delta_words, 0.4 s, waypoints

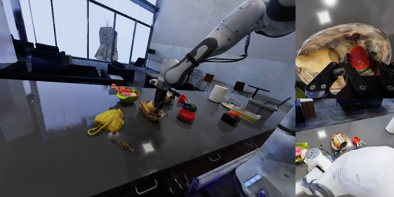R 138 352 644, 0 100 2, 15 2 -99, 38. Camera 425, 9 40 91, 98 -22 0

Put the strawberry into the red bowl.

R right 47 up 76 away 9 tipnear 1 cw 15 close 38
